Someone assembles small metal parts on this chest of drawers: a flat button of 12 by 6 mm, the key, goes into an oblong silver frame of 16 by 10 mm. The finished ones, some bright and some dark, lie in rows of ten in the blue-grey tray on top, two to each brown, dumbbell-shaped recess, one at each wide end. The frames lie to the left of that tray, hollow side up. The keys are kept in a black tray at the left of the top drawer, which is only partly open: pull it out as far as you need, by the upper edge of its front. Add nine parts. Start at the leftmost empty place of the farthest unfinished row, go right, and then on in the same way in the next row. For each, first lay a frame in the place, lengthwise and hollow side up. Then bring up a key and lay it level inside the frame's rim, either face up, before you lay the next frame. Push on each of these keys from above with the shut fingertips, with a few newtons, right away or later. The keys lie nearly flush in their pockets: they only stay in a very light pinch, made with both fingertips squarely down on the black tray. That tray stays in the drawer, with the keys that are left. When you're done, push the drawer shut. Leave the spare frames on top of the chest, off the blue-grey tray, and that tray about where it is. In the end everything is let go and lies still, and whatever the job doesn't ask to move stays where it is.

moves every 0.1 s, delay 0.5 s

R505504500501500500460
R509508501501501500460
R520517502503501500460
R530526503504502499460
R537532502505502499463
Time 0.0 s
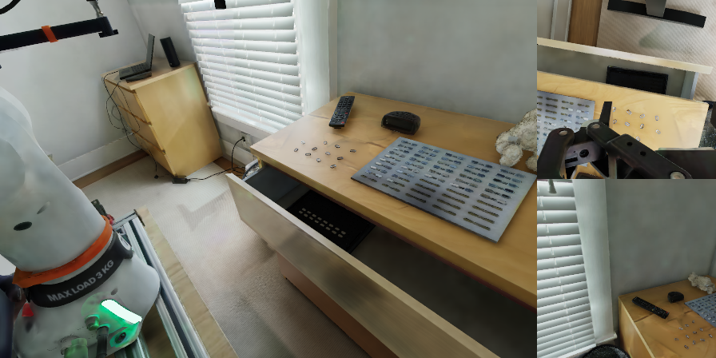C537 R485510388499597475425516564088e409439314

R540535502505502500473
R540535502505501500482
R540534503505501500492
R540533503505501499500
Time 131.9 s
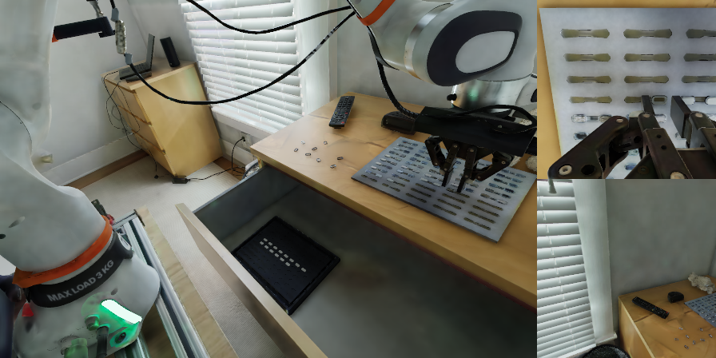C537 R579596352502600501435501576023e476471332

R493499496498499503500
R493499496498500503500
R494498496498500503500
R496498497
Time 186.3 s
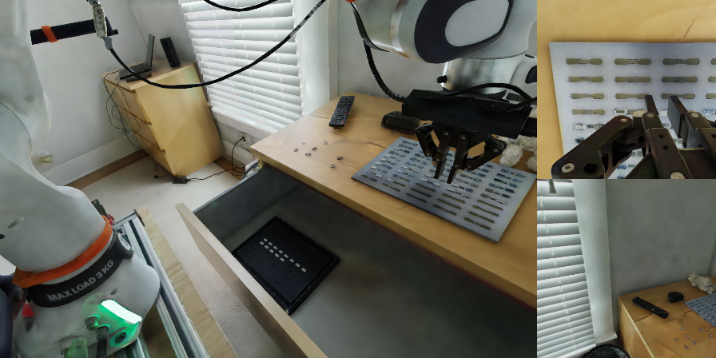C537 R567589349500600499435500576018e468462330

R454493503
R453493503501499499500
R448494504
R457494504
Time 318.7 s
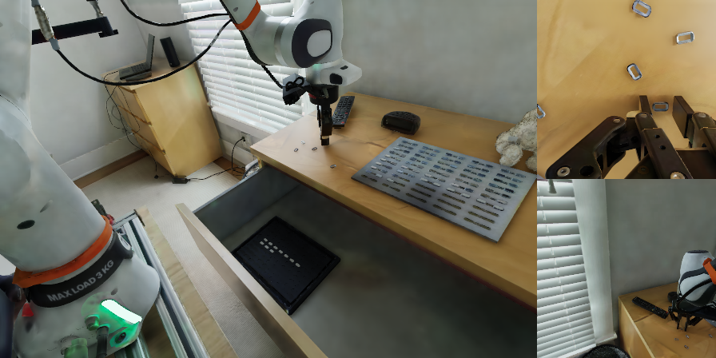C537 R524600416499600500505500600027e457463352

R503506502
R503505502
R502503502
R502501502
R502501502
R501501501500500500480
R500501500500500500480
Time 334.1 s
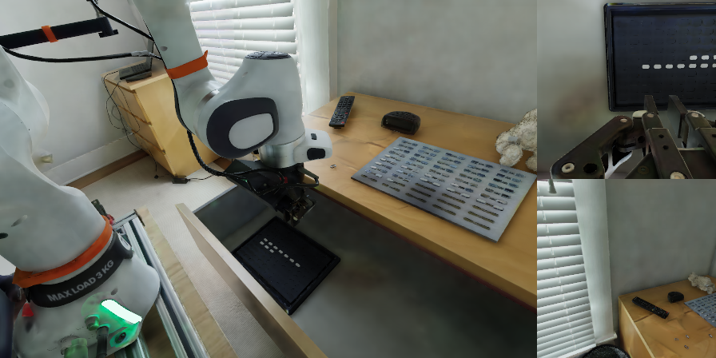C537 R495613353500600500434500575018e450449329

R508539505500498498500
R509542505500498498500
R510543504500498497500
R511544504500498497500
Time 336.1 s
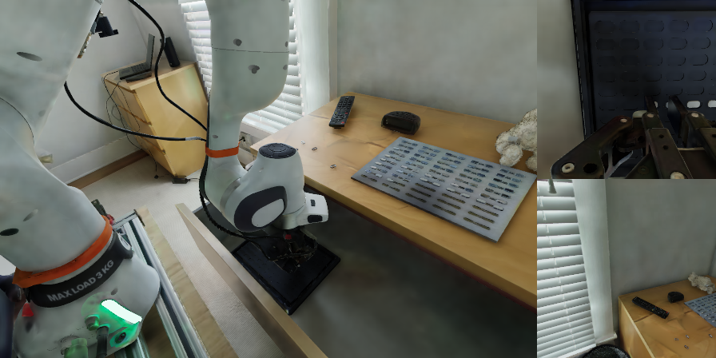C537 R492653355499600501434499575018e479484348

R507502500500499497500
R504502500
R502502501
R500501501
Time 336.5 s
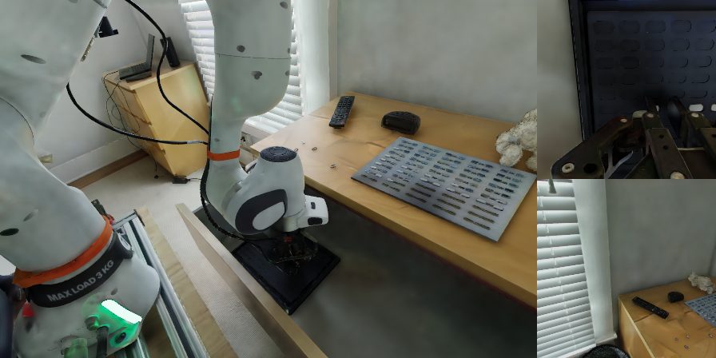C537 R492654355499600501434499575018e479486349

hold
hold
hold
hold
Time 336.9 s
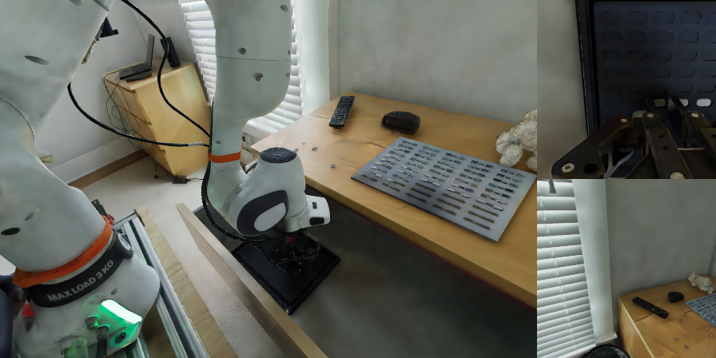C537 R494655355501600501433500574018e479487350

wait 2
R500501500
R501502500
R501504500
R501506500
R500506500
R500505500
R501503500
R501502500
hold
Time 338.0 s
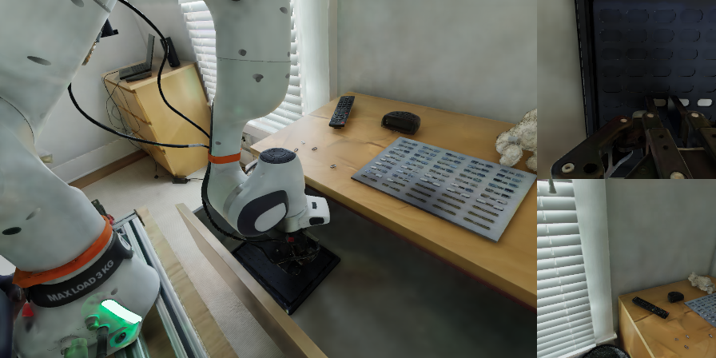C537 R494655355502600501433501574018e479488351

hold
hold
hold
R500501500500500500494
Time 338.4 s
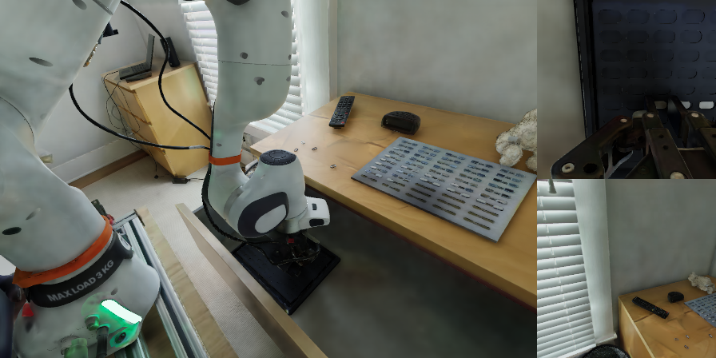C537 R494656355502600501433501574018e479489351

R500501500500500500494
R500501500500500500495
hold
R499500500
R499498501
R499496501
R499495501
R499493501
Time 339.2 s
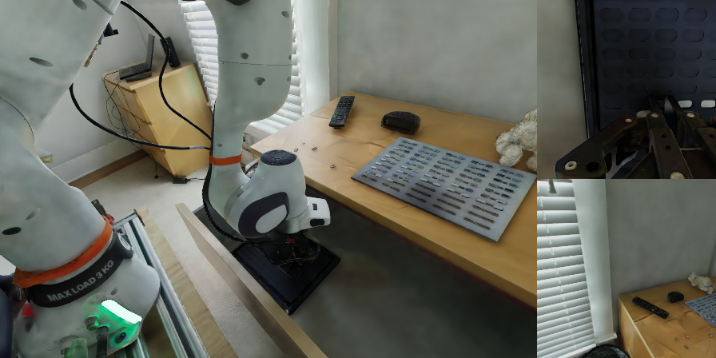C537 R495656355502600501433501574012e479488351

R499491501
R499490501
R499488501
R499481501
R499474501
R498462500
R496453499
R494452497
R492454495498499503500
R490464494498499503500
R490474494498499503500
R489482494499499503500
R489487494499499503500
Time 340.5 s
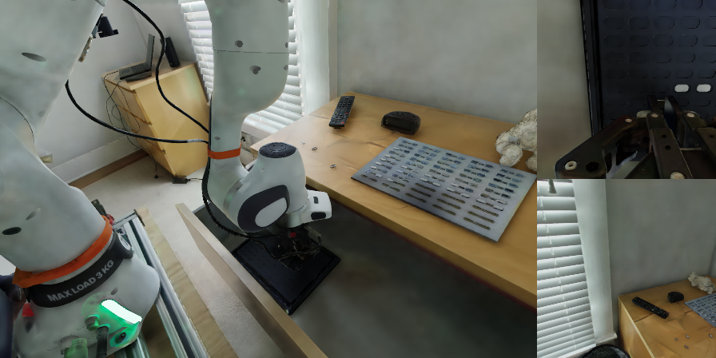C537 R497651357504600502433501575012e477484350

R490488495499499503500
R491488496499498503500
R493488498
R496490499
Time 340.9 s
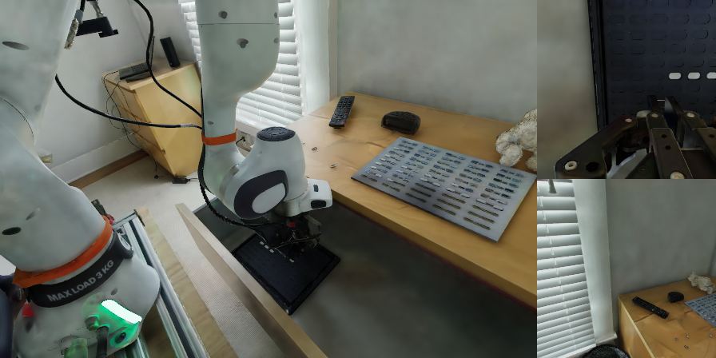C537 R497644357504600502434501575012e474476347

R498493499
R499497499
hold
R501503500
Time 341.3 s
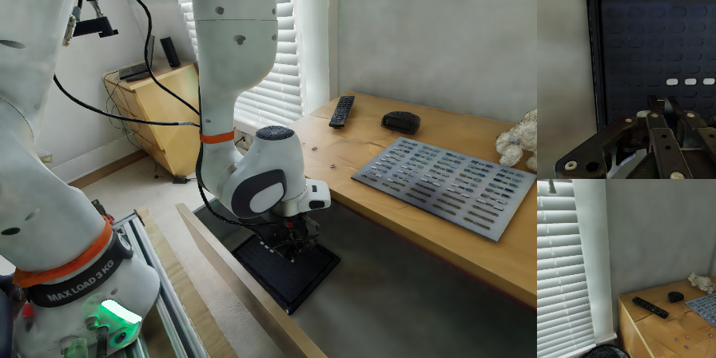C537 R495642356502600501434501575012e473475346

R501504501
R501504501
R501504501
R501504501
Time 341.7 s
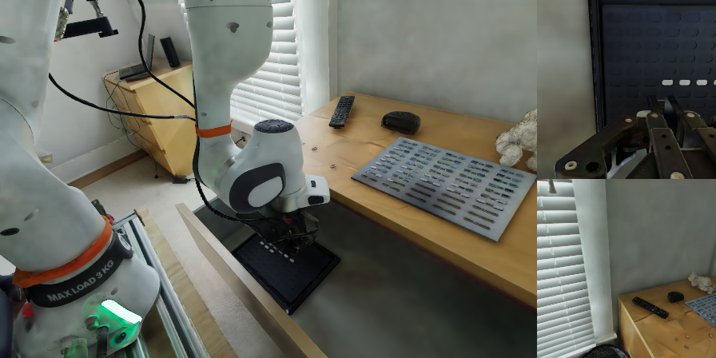C537 R494640355501600501433500574012e472472345

R502504500
R502504500
R502503501
R502503501
R503502501
R502501501
R502501501
hold
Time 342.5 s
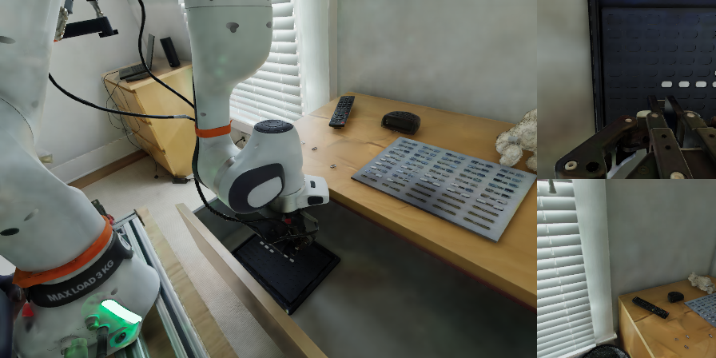C537 R494640355501600501433500574012e472472345

hold
hold
hold
R500493500
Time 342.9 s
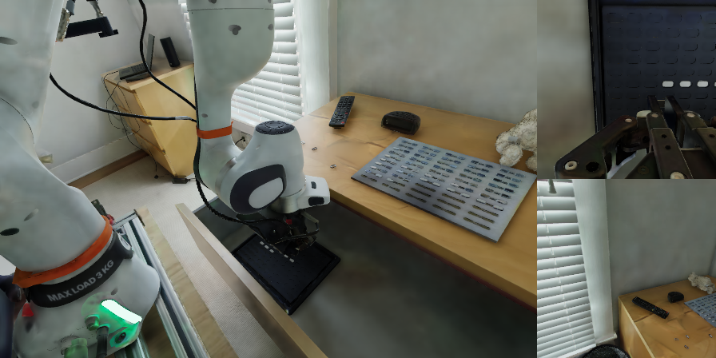C537 R494641355501600501433500574012e472472345

R500487500
R500473500
R501459500
R500440497
R499425495
R499414492499501501500
R496431491
R495429489
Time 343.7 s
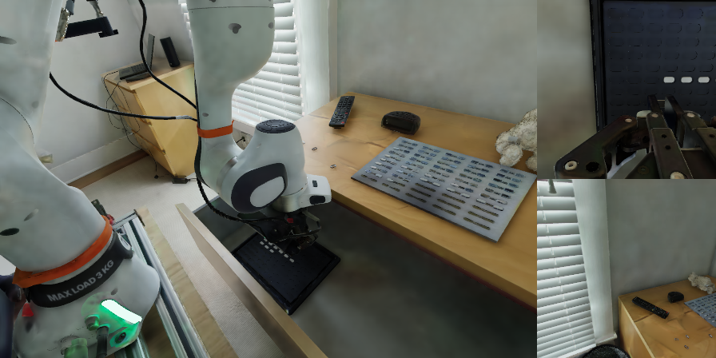C537 R496639356502600501433500574012e470469343

R498429490
R503424492
R519426494499501501500
R531431497
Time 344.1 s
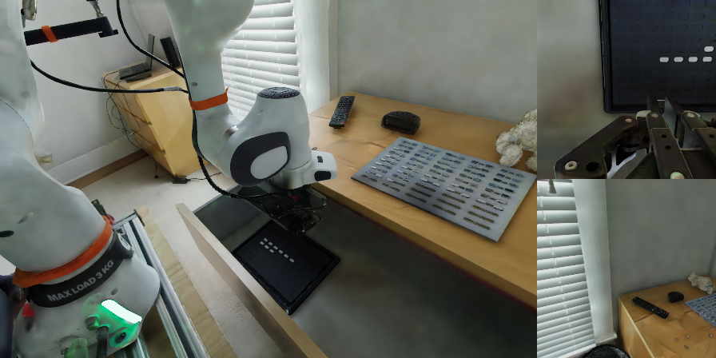C537 R500621357502600502434500575012e460457334

R539451502
R543469506
R543485509
R530496508500501503500
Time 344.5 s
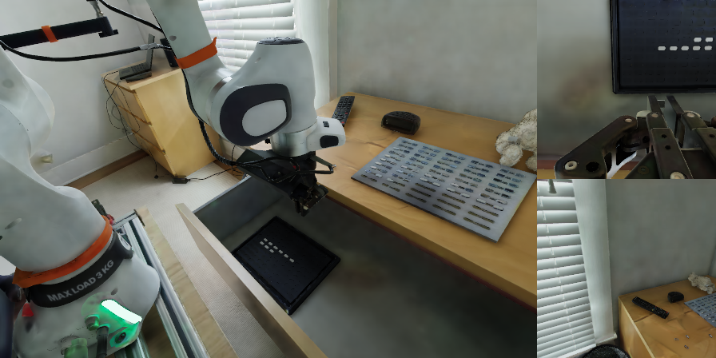C537 R503605356501600501434500575012e447447326

R532502508500501503500
R536505509500500503500
R543505509499500503500
R534505507499500503500
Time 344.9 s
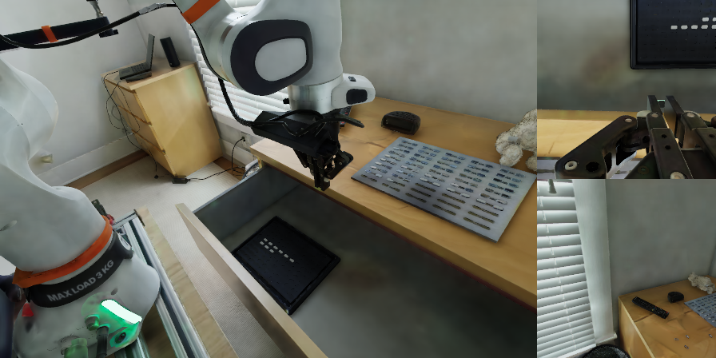C537 R517589356503600500434502575012e438443323

R536505507499500503500
R539505508
R545504509
R535503507
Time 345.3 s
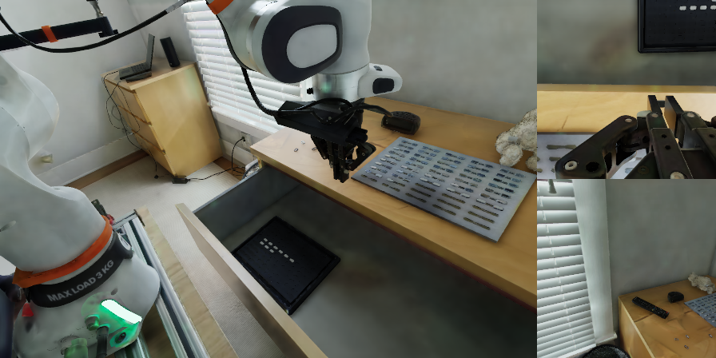C537 R527588359503600501435501576012e445445324

R537505507
R537505508
R539504508
R533504507
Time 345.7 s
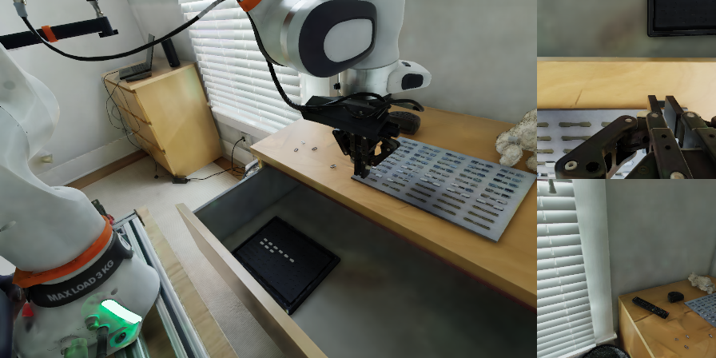C537 R538589360502600501436500577012e452449325

R528508506
R522512505
R518513504
R515513504
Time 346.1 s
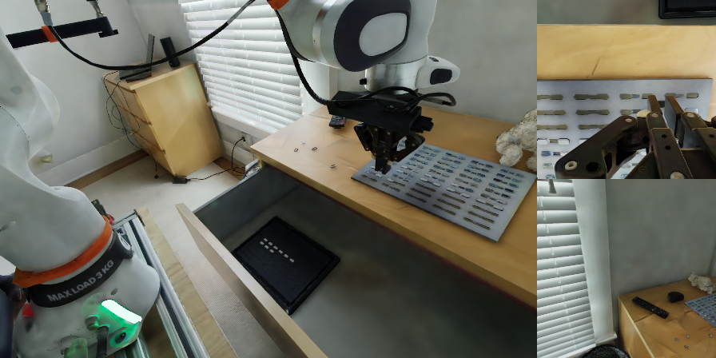C537 R549589362502600501436500577012e459454326

R512510503
R509507503
R506506502498500502500
R505506502
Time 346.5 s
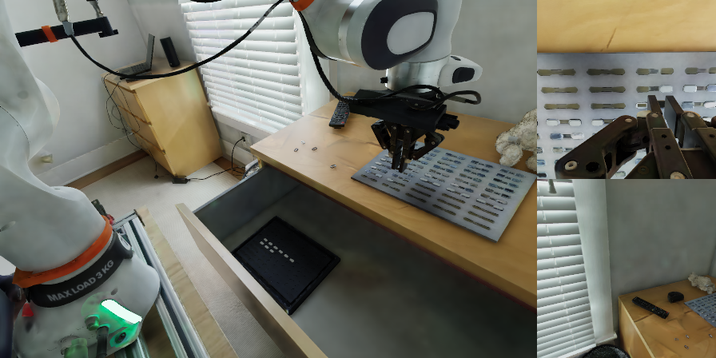C537 R556592363502600501436500577012e465458327

R504507501
R504508502
R502507502
R501504502
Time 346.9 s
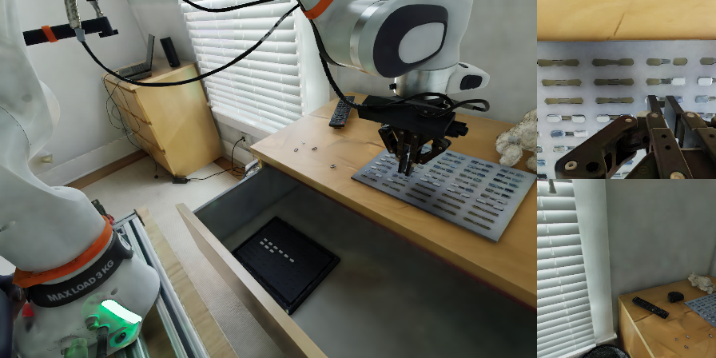C537 R559595364501600501436500577012e469461328

R500502502
R500500502
R499499502
R499499502
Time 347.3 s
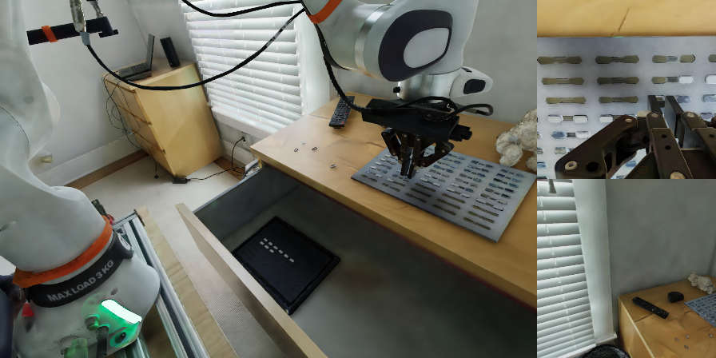C537 R561597363501600501436500577012e470463328

R499500502
R499500502
hold
hold
hold
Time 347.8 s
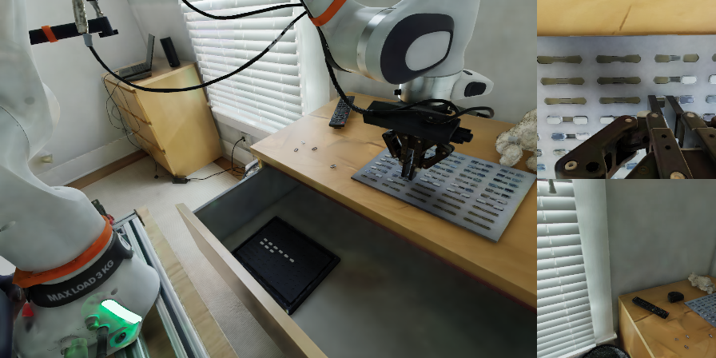C537 R561597363500600501436500577012e471463328

hold
hold
hold
hold
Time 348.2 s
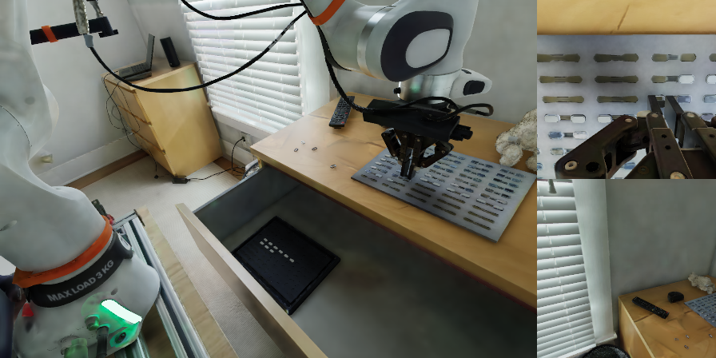C537 R561597364500600500435500576012e471464329

R500501500
R500503500
R500505500
R500506500
